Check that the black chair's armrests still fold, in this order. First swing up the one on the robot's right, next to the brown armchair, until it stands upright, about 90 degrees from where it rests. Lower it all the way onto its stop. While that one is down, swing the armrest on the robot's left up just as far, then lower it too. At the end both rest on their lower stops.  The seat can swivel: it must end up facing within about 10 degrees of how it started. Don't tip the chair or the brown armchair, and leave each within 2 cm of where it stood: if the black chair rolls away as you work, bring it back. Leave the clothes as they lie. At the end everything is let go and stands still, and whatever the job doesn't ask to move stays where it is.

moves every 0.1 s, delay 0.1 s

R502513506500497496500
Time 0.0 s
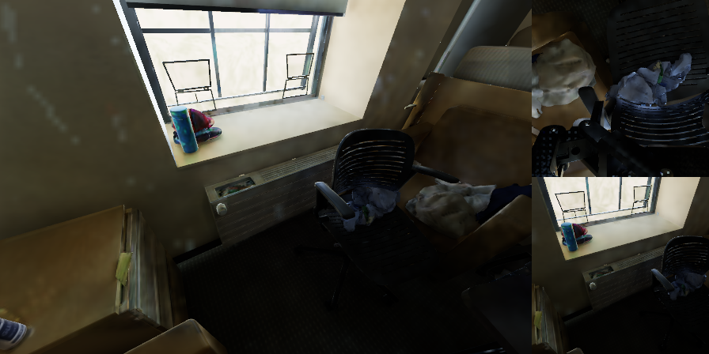C540 R671542352508599513400508497089e718458236

R504526512500494492500
R507547524501488485500
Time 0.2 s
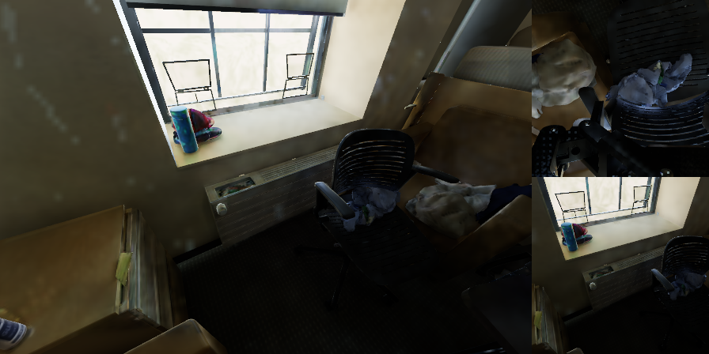C540 R671543352509599513400509497089e718458237

R508565534501484480500
R509576541501482477500
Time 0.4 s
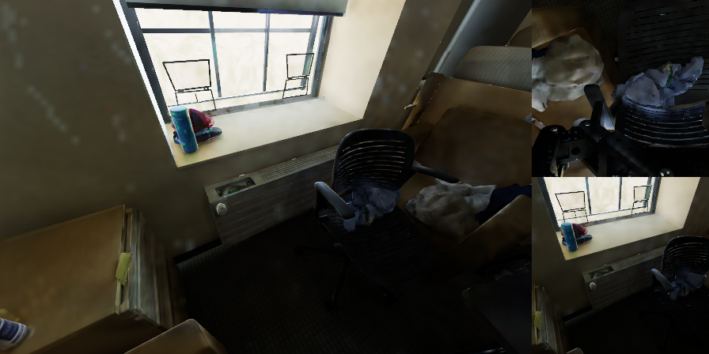C540 R672549354516598515402518491089e717458241

R509581544500482476500
R509581545500483477500
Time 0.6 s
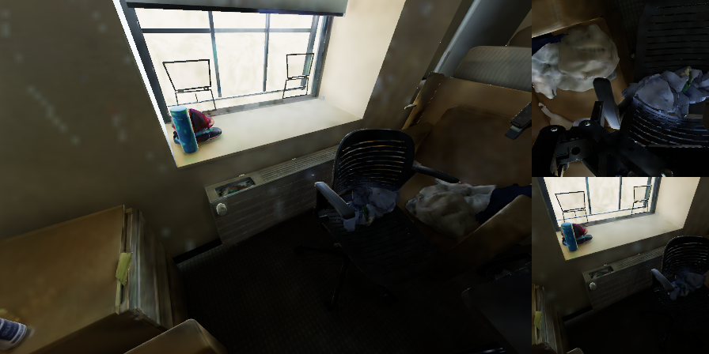C540 R675560359528594518407531481089e714457250

R508578545500483477500
R508575547500483478500
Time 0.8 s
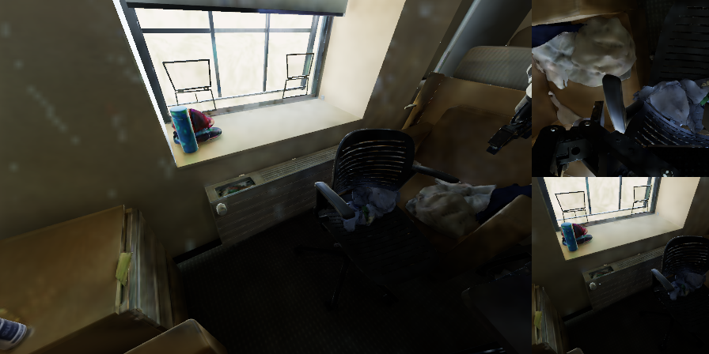C540 R678572365539590521415544472089e711457262

R508573548500483479500
R510573549500483479500
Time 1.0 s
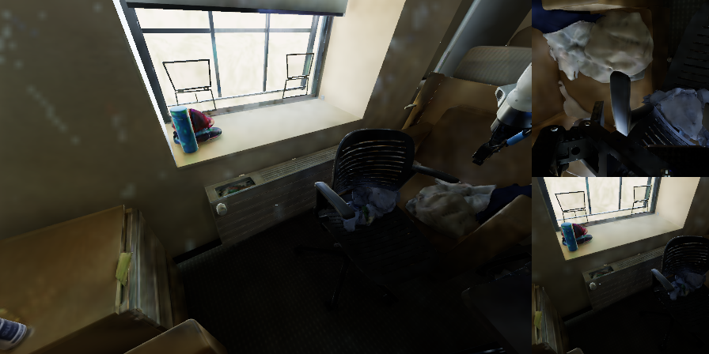C540 R681583370548584526424554464089e709459276

R514573549501484477500
R519572549501484476500
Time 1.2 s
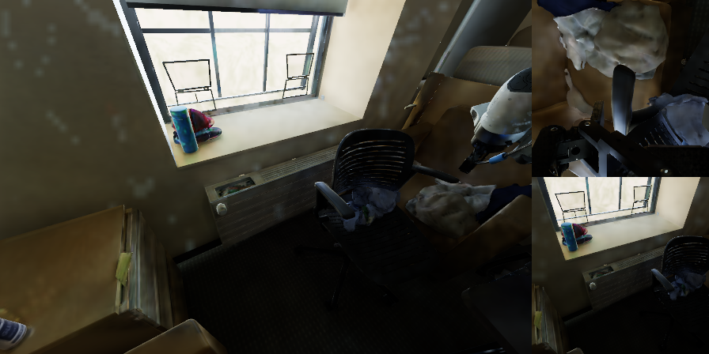C540 R683594376554578531435562456089e707464289

R521571549502484476500
R522564545502485477500
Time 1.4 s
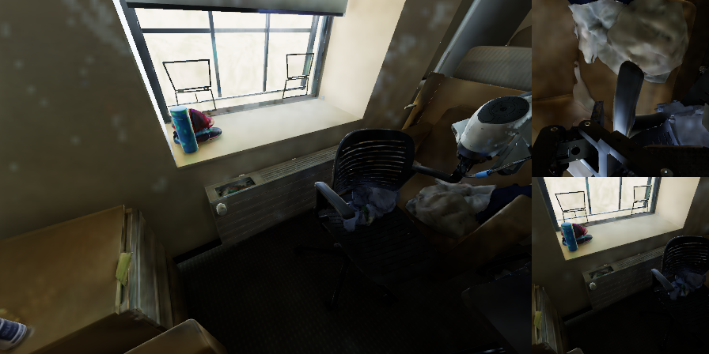C540 R687605383560571537448570451089e705471301

R523556543503486479500
R519540536503489483500
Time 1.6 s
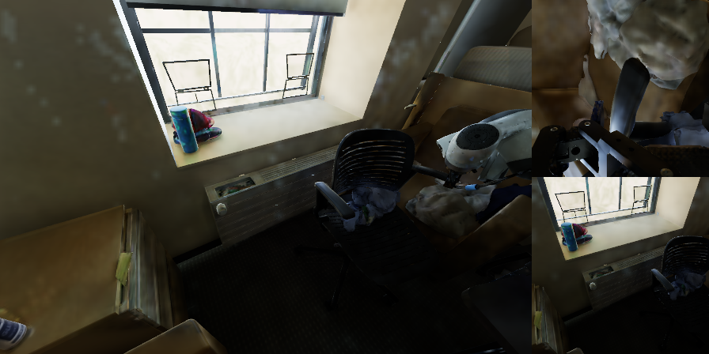C540 R692616388565564542461575446089e702479310

R516527530504491487500
R508512521504494492500
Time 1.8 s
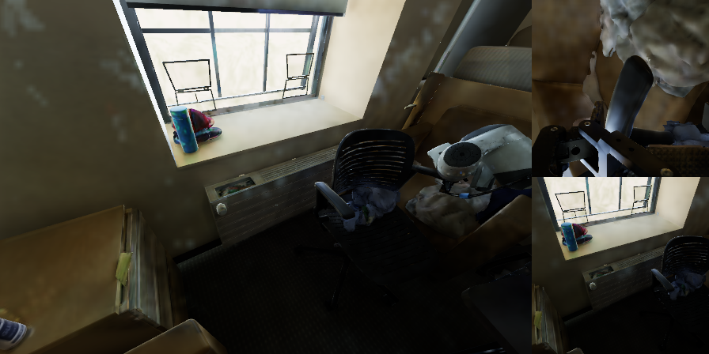C540 R695624392567558545470577444089e700486316

R502501515504497495500
R499494510504498497500
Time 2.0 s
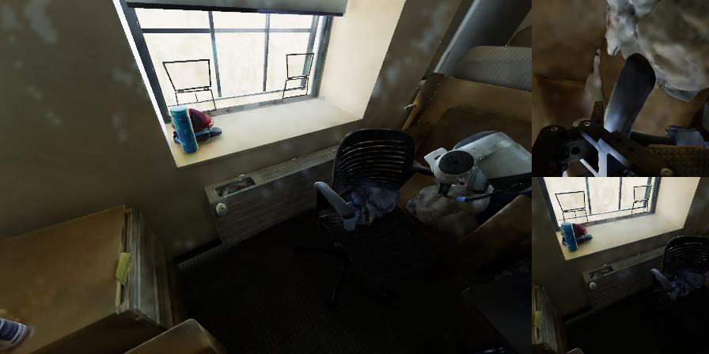C540 R697627395568556547475579443089e699489319

R497492508504499498500
R498493507503499498500
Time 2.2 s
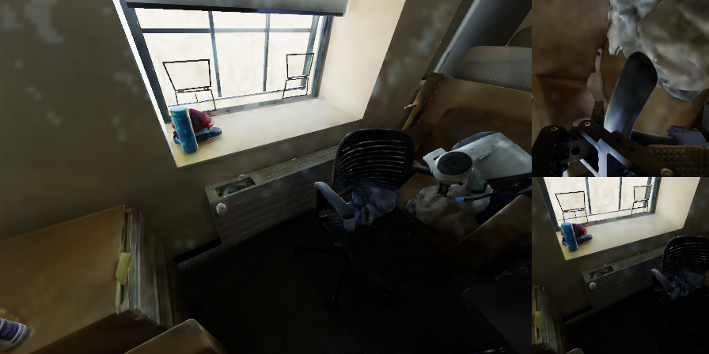C540 R697627395568555548475579444089e699489319

R499494506503499498500
R500495505
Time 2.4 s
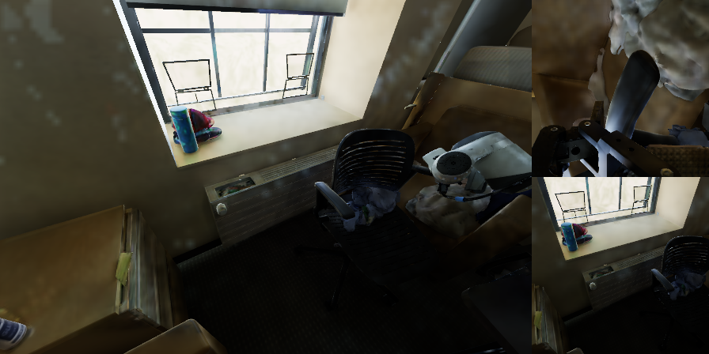C540 R697626396568554548476580444089e698489319

R500497503
hold
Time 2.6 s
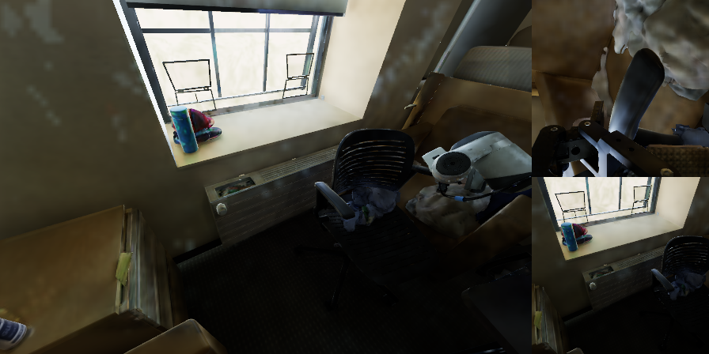C540 R697625397569553550477580445089e698489319

hold
hold
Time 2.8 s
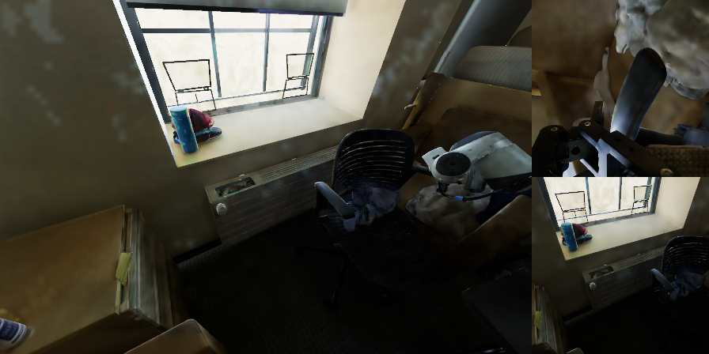C540 R697625397569553550478581446089e698489319

hold
R519514511
R537527523
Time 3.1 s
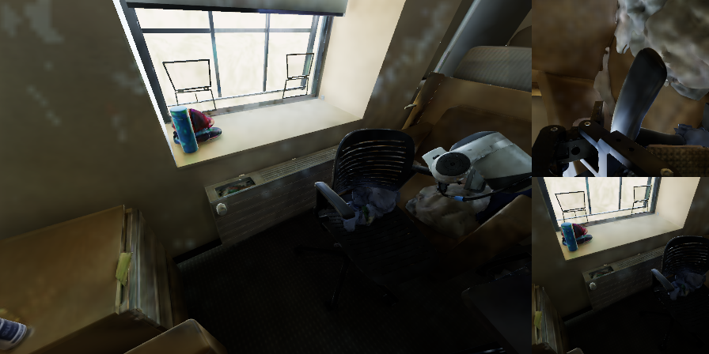C540 R697625397569552550478581446089e698490319

R546537529
R546544531498501502500
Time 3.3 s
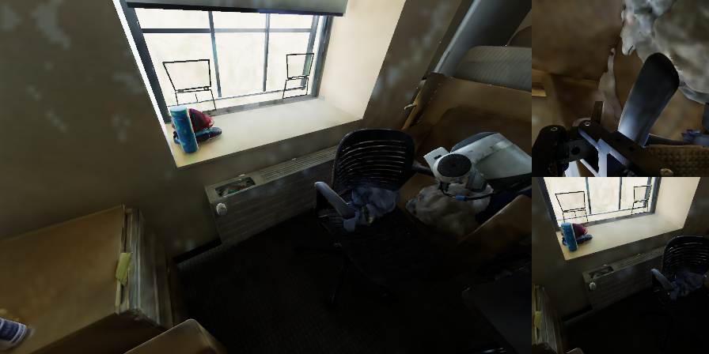C540 R702626400569550552480582447089e699491320

R533528528497502503500
R520509526498501504500
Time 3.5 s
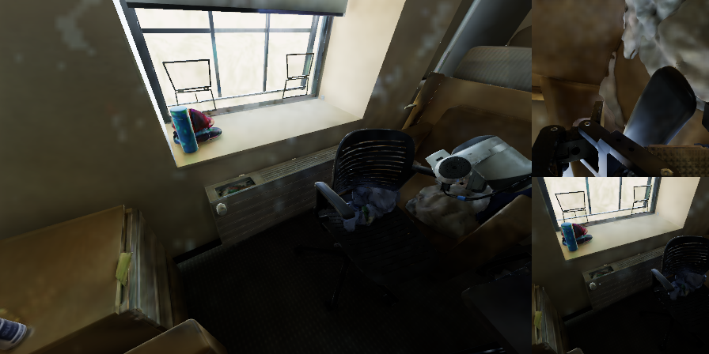C540 R710631405570550551480582447089e701495323

R504491521496498503500
R496480516493494501500
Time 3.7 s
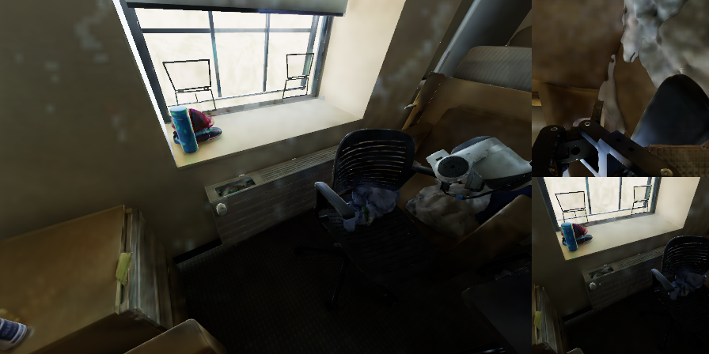C540 R714633409570550550478583448089e702497325

R492469514490490500500
R492460514488488499500
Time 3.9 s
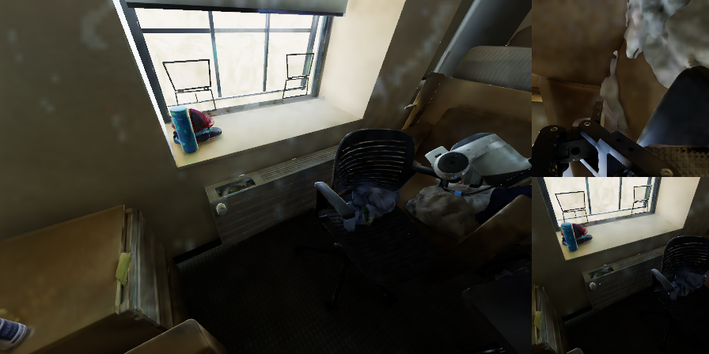C540 R713631412569551551480582446089e703496325

R491449521487486498500
R491441525486485497500
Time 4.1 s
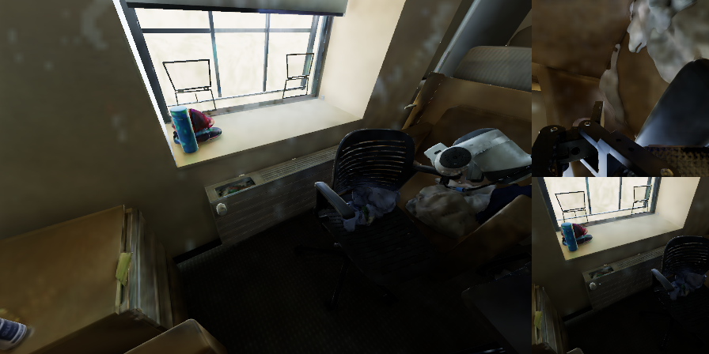C540 R711627414567552553485579441089e703494323

R490440531484485497500
R489442535483484496500
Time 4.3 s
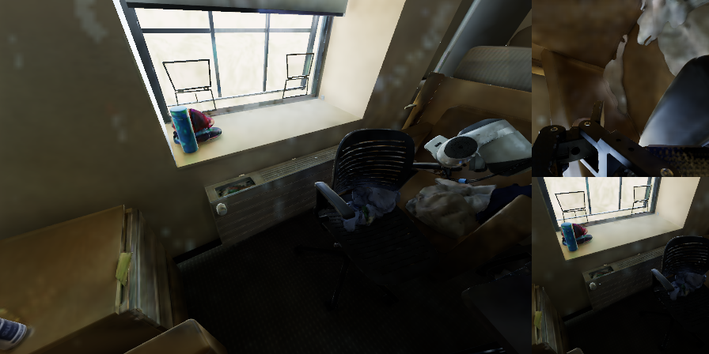C540 R709620419563554555492576435089e705490321

R487449542483483496500
R485457547483483496500
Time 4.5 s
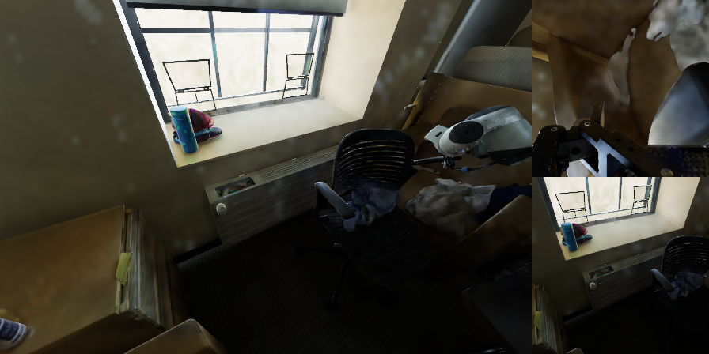C540 R707611425560556557500571430089e706487319

R483466552483483496500
R480472557483482496500
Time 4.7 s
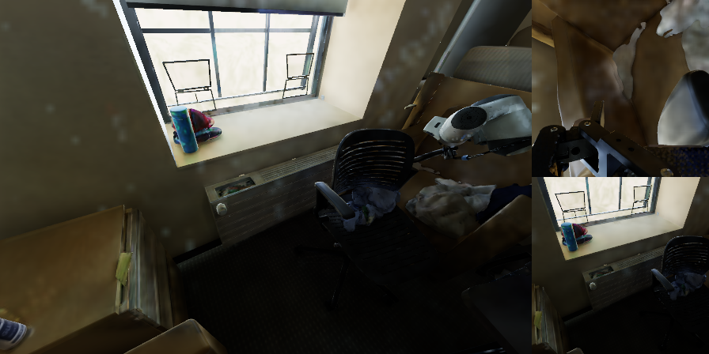C540 R705605432557559557509565425089e708486319

R478482561483482497500
R476493565483482497500
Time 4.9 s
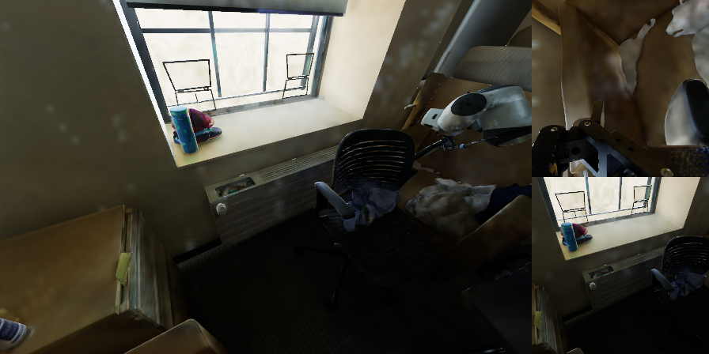C540 R702600439555561557518558421089e709487319

R476504565484482498500
R476511566485482498500
